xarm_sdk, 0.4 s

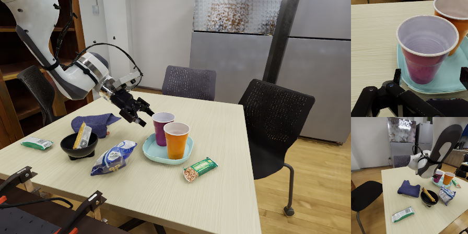R 610 -39 97, 2 -85 -53, -100 -2 -1, 83. Camera 6 -339 436, 86 28 -43, 32 -95 4
arm.set_servo_cartesian([609.6, -38.8, 97.2, -179.4, -58.1, -89.5])
arm.set_gripper_position(803)

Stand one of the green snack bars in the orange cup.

arm.set_servo_cartesian([584.2, 17.9, 111.8, -179.9, -54.9, -89.5])
arm.set_gripper_position(651)
